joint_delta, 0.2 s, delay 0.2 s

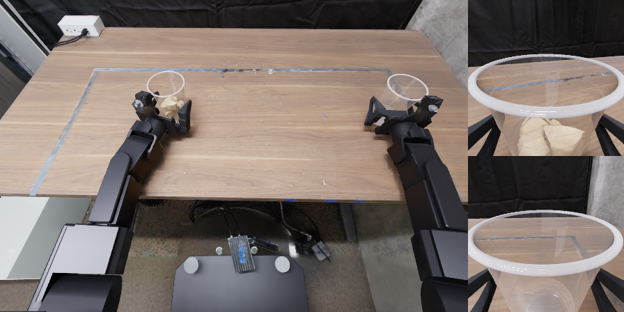R joints -7 23 -8 -75 -20 8 -5, 632 -415 67, 100 -8 2, -8 -100 1, 98. L joints 10 -12 -4 80 12 -17 2, 646 194 65, 95 -32 1, -32 -95 0, 99. Torso joints 26. Base. Camera 219 26 492, 50 0 -87, -1 -100 0

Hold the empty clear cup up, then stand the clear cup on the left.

R522500498480499500507502 L483500501510500499502501 B500500500
